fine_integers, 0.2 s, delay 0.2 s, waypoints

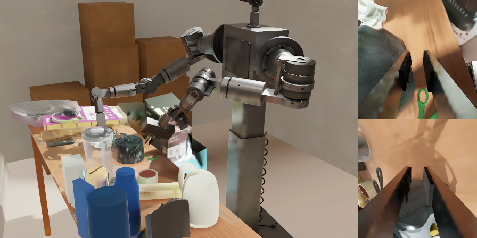R 664 -236 65, -1 50 -87, -10 -86 -49, 17. L 432 -215 65, 31 -56 -77, -91 5 -40, 16. Camera 941 1677 911, -32 -88 -34, -94 34 0
66371,-23579,6498,-26179,1310,515,1709,43165,-21484,6511,18201,-21780,10040,1620

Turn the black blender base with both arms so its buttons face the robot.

65334,-23458,5637,-26182,1415,504,1625,44042,-21284,5743,18195,-21758,10044,1735
